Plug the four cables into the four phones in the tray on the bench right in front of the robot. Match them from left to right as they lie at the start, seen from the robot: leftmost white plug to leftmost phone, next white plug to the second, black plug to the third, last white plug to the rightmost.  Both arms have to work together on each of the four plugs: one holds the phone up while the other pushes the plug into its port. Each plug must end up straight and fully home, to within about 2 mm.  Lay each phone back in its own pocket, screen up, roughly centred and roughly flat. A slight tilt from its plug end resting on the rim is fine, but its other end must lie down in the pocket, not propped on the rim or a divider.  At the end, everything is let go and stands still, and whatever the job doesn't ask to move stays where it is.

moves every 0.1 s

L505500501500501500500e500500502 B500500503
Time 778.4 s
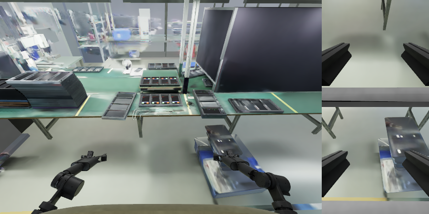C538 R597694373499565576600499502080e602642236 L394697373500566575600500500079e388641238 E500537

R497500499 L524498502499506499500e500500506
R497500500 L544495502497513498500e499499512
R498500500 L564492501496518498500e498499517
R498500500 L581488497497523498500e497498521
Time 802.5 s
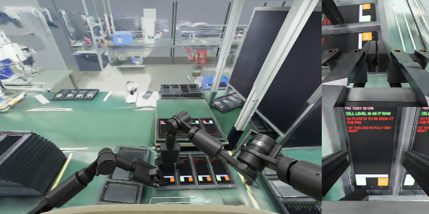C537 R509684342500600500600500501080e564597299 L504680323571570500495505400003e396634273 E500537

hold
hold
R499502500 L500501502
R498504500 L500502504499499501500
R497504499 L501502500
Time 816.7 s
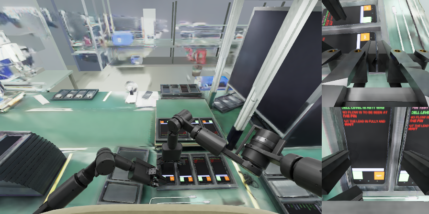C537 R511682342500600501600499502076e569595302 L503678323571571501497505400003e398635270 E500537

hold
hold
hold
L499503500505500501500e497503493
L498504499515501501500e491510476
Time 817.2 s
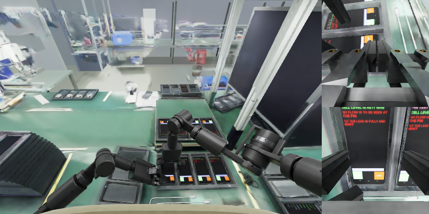C537 R511682342500600501600500502076e569595302 L504677324571570507497512401003e397635268 E500537

L499500494522501499500e487514462
L500496492518501499500e488511466
L500497495507500500500e495505485
hold
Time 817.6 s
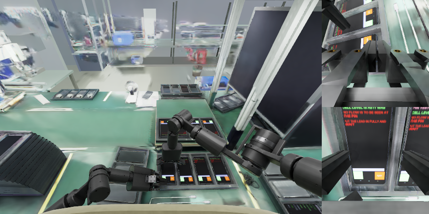C537 R511682342500600501600500502076e568595302 L504677322571568519497530405003e394639258 E500537

hold
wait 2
R499501501 L500501501
R498502501 L500502502500501499500
R497502501 L500503502
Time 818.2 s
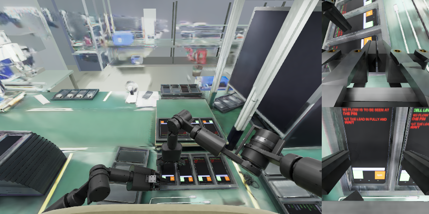C537 R511682341501600499600499502076e568595301 L504677322572567518496530405003e393639259 E500537

R497501501 L500504502
R497501501 L501503503
R497502501 L501502503
R497503501 L500503503
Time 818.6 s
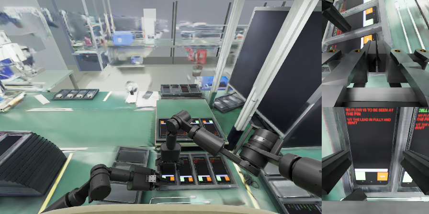C537 R510683341501600499600499502076e566595301 L504678323572567518496530405003e393639259 E500537

R497502501 L500503502
Le504501497
Le504501497
hold
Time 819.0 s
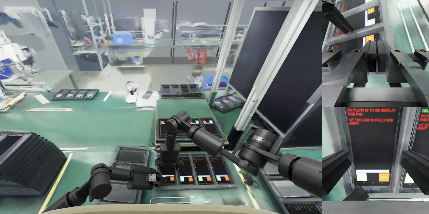C537 R509684342501600499600500502076e565594301 L504678324572567519496531405003e394639259 E500537

hold
hold
R499501501 L501503499501500500500
R499503501 L502505498
R499503501 L502506497
